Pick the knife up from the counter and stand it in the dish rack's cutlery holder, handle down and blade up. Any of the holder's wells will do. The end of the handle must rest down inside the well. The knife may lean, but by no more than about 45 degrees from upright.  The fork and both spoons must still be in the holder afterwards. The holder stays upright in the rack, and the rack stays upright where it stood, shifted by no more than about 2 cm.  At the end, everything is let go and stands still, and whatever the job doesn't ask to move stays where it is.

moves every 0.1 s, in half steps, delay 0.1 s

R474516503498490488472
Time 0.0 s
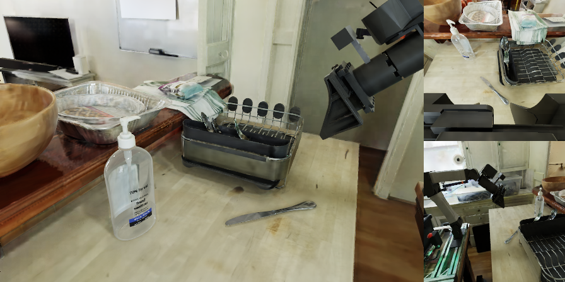C526 R558553377437569535548499588073

R451532508497480478472
R451538508497480476484
R452564502494472467506
R455576492493466461500
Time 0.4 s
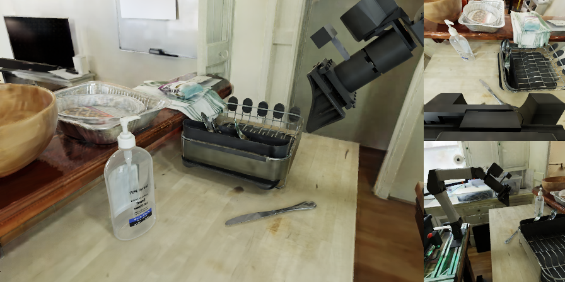C526 R550555381440573533543495590046

R464560488492470467500
R466570486491466463500
R472580483488464457500
R464592486490458451500
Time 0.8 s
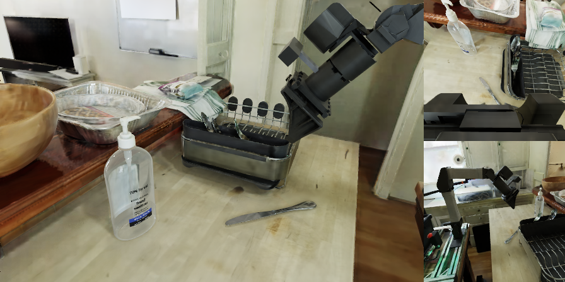C526 R543560383445579526533491594046

R465608482487456447500
R479616478487456445500
R487614477487456445500
R495612478487456447500
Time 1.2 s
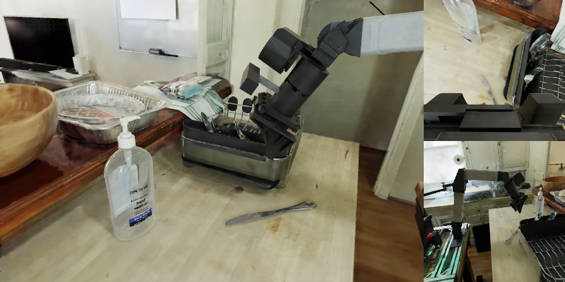C526 R533574385460590516512488599046

R499614478487456447500
R511590476486466457500
R517588476486468457500
R521582477487468459500
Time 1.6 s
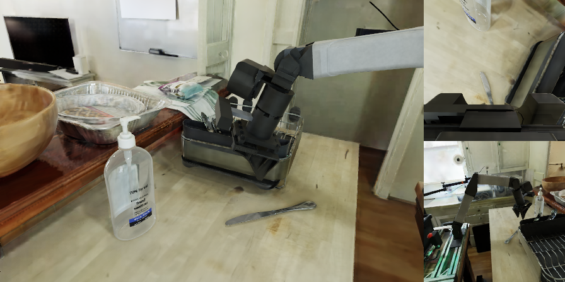C526 R529585385472596509496489599046

R516582480489470461500
R521584477489472463500
R527578476489476465500
R527564478490480469500
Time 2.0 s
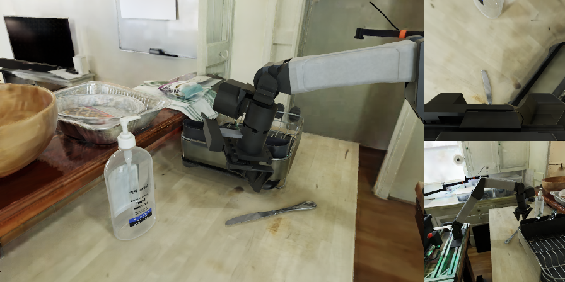C526 R528595384484599504482493598046

R524552483492484473500
R522548485493486475500
R524546485493486477500
R526548483493486475500
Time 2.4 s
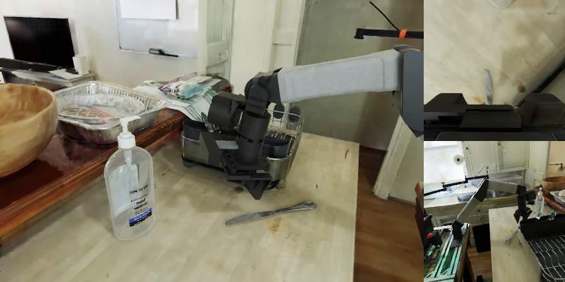C526 R528598384488599503477495597046

R526550483493488475500
R524548483493488477500
R526542483493490479500
R528536484493492481500
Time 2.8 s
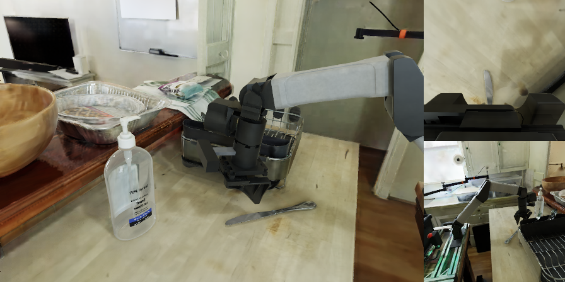C526 R528601384491600501474496596046

R526532485495494480500
R524530485496494482500
R524530485496494482500
R525532487496494482500
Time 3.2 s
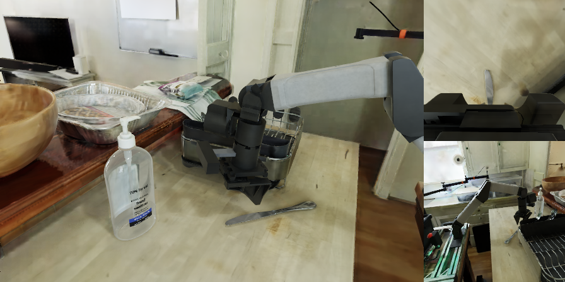C526 R528602384492600501473497596046

R523528489496496482500
R519520493496498488500
R510506497
R502494502
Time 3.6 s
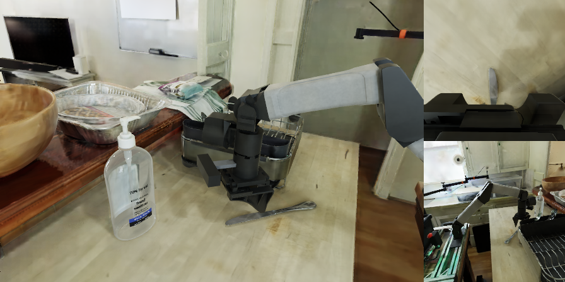C526 R531606382500600498471502596046

R500494502
R498494502
R498494502
R498494500
R498494500
R498494502
R500494500
R498494500
R500494502
R498508498
R496520497502498502500
R493528495
R487526496
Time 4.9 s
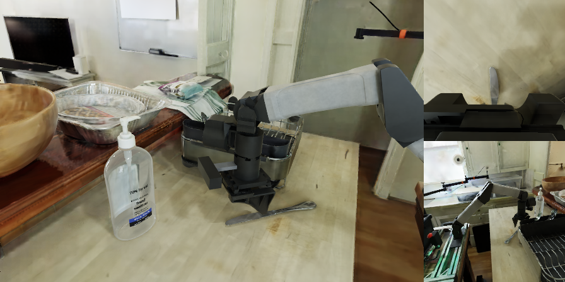C526 R533608381502600498471503596046

R484524498
R484526500
R488530500
R488530500
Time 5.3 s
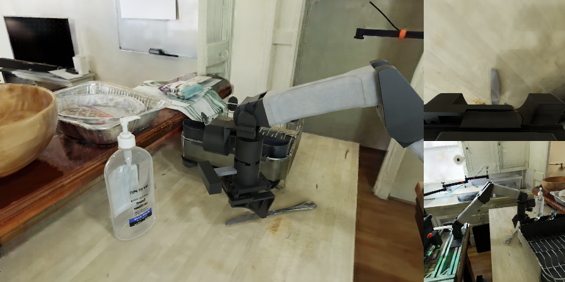C526 R532610381501600498470502595046

R488532500
R488528500
R490526499
R490522499
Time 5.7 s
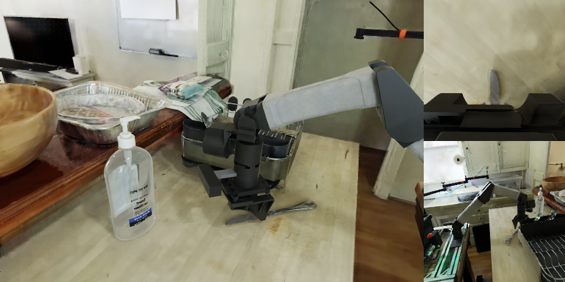C526 R532611381500600499470501595046

R492522499
R494520497
R494520497
R496520497
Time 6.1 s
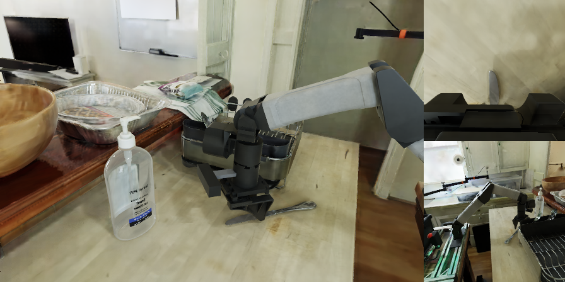C526 R531612381499600499470500595046

R498516498
R500514498
R502514500
R504512499
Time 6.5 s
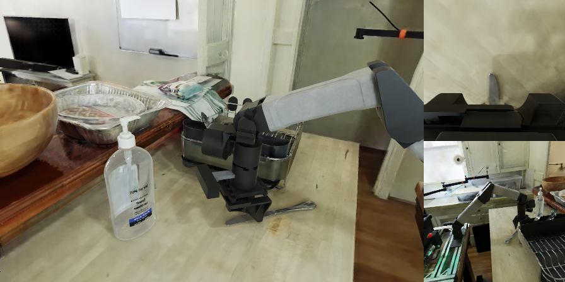C526 R530612381498600500469499595046

R506510499
R504502499
hold
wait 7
R502502500500500498460
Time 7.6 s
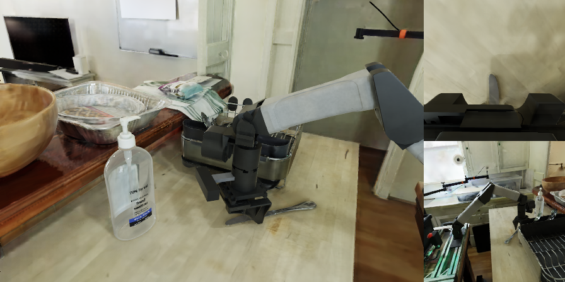C526 R530614381499600500469500595046

R502502500498500498460
R502502502500500498468
R500500502500500498483
R500502502500500498483
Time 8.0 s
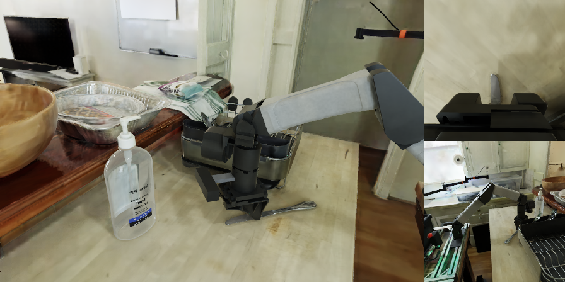C526 R531614381499600499470500595017

R500500502500500500483
R500478502
R502454502
R500422502499502504490
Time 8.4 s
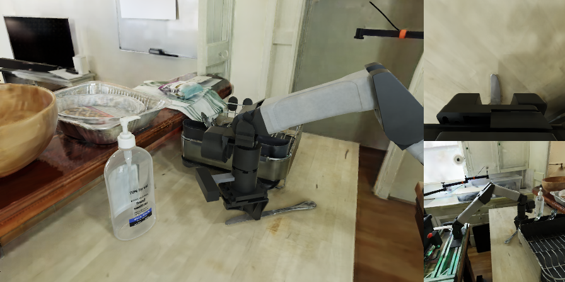C526 R530613381500600499470500595017

R500390502499504510490
R500358500501510520490
R502328500502514528490
R500340500502512528490
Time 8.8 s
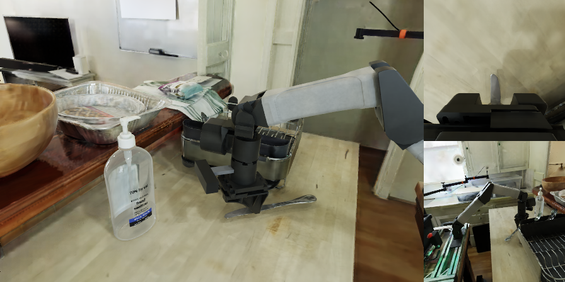C526 R530605381498600500470500596017

R494322503503516536490
R494320501501518540490
R499356494498516533490
R503344496497518537490
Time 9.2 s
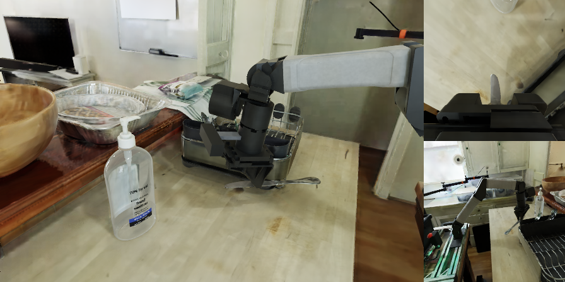C526 R529587383485599503477493597017

R504330498497520541490
R505354495496516535490
R504336499499518542490
R506326499498520547490
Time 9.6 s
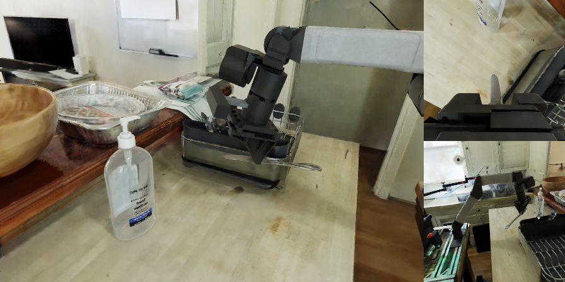C526 R527573385473596506485490598017

R507356493497516539490
R508348501498518545490
R510344503498518547490
R506336511499522553490
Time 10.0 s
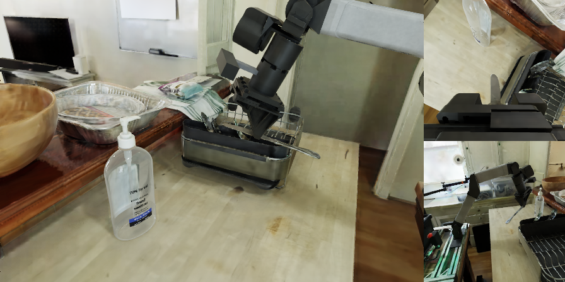C526 R526561388461592509494488599017

R503330520499524559490
R503338524502524562490
R498346531502522564490
R487360540505522568490
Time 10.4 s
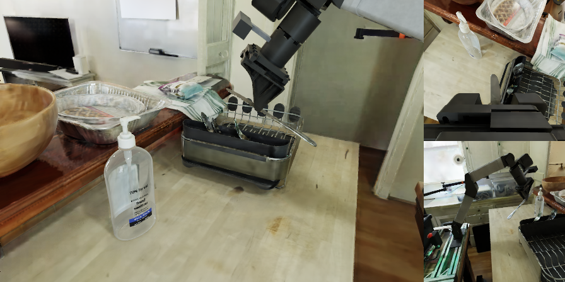C526 R526546394446583516509487599017

R480376547505522568490
R476398551504520566490
R470406552506516564490
R471406542508512560490
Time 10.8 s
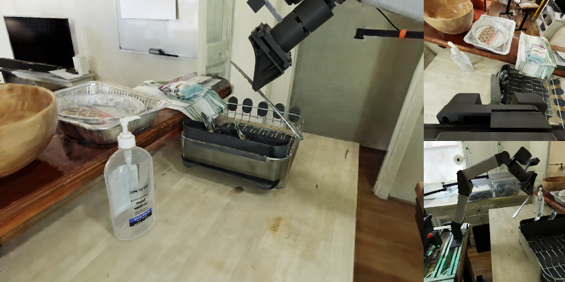C526 R524540403433570525525490596017

R474404534509508555490
R479402523511506551490
R486402514512504547490
R491402509511502541490
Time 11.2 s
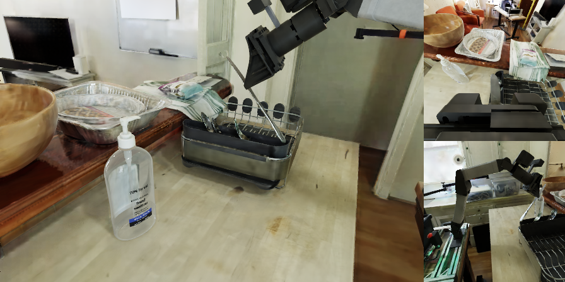C526 R520541412426559531534493594017

R495404505511502539490
R497406504511500537490
R500412502508500533490
R500414502508500533490
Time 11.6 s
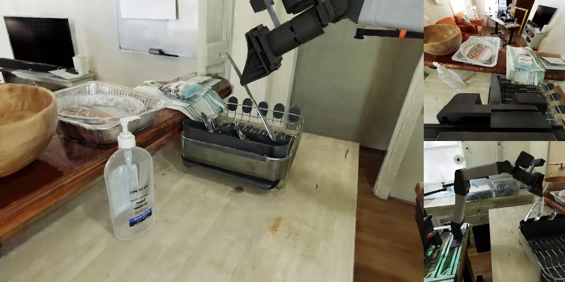C526 R519540415423554534537494593017

R502414498508500531490
R503418492508498527490
R504416485507496525490
R506414483509496523490
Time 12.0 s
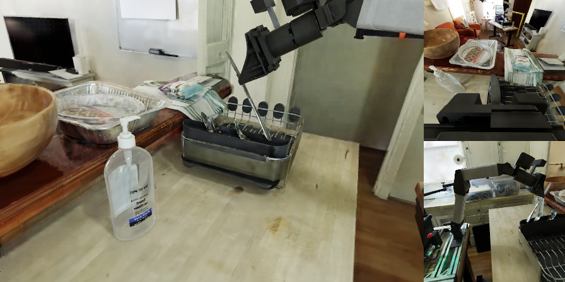C526 R518539417421550536539496592017

R508416483507496523490
R510418483507496521490
R510422485507496519490
R509436489508498515490
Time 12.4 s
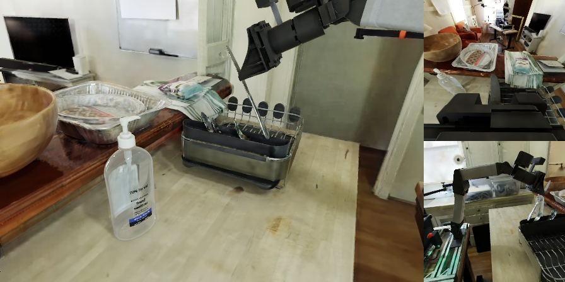C526 R518534416418545536538497592017

R505460493505498509490
R499488496
R498512500
R498522502495500495490
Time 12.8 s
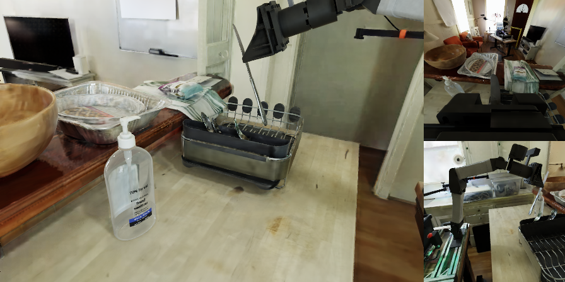C526 R519526415415538536538496593017

R498522502497500494490
R498520502497500494490
R498520502497500494490
R498520502497500494490
R498520502497500494490
R498520502497500494490
R500516502
R500510500
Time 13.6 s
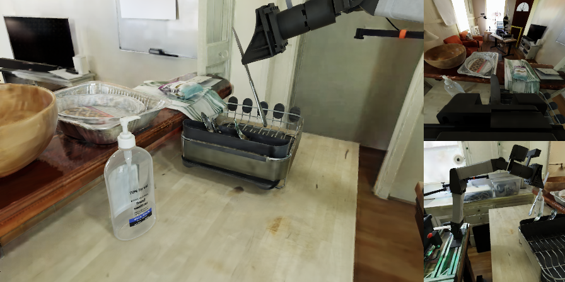C526 R519528415416540536537496593017

hold
R502494500
R500492500
R500492500
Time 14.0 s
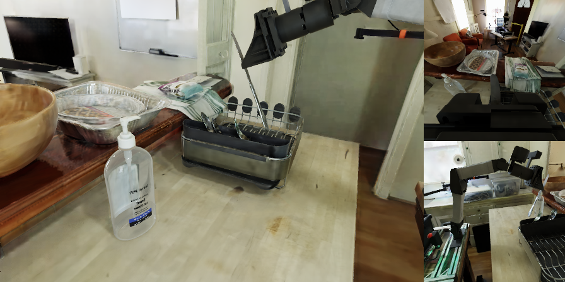C526 R519530415416542535537497593017

R500492500
R500492500
R500492500
R500492500
R500492502
R503522496504500498490
R507550489507498495490
R507552491507498495490
R509556493509500493490
R500538498514500498490
R496512499517500504490
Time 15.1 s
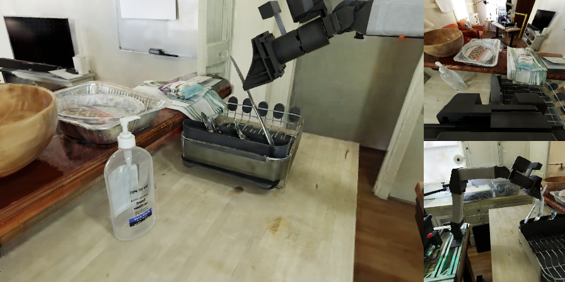C526 R521545414420550533536496593017

R498520496516500500490
R498520496516500500490
R498512498514500502490
R501518496514500500490
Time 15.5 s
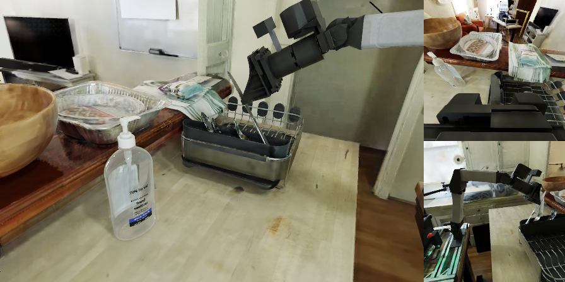C526 R520553413422553533535492593017

R502514498512502500490
R500512498512500500490
R499508496512500500490
R500506498510500501490
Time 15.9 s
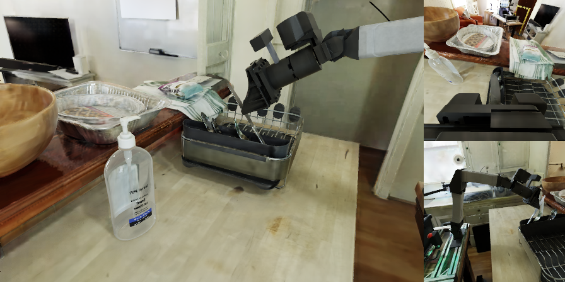C526 R521558413423554534534490593017

R500508498510500499490
R500508498510502499490
R500512498508502499490
R502516498508502499490
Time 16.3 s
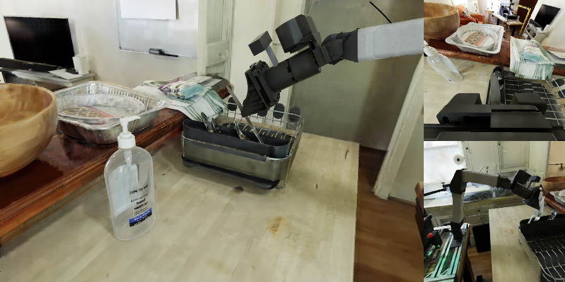C526 R521559413424555534534488593017

R502518498508500497490
R502516500508500499490
R500510498506500499490
R500508498506502501490
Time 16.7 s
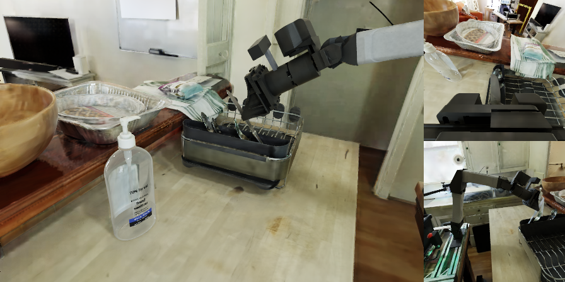C526 R521561413425556535533487593017

R498504498506502501490
R498504498506502501490
hold
hold
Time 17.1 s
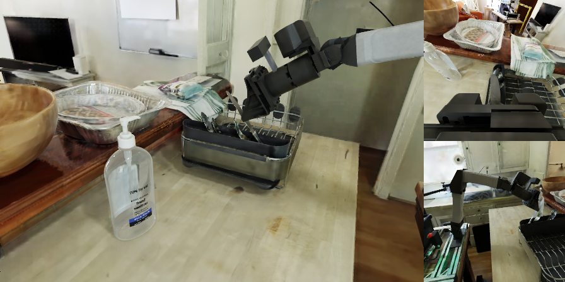C526 R521562413425556535534487593017

hold
R500496502
R500490502
R500490500
